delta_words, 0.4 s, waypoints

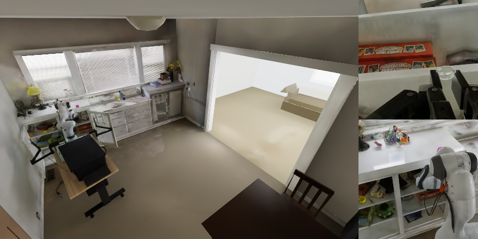R -2051 1741 2786, -14 95 28, -88 1 -47, 18. Camera 1842, 0 51 86, 100 0 0

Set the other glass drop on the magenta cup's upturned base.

R right 41 up 183 near 3 tipaway 1 cw 2 tipleft 1 close 18
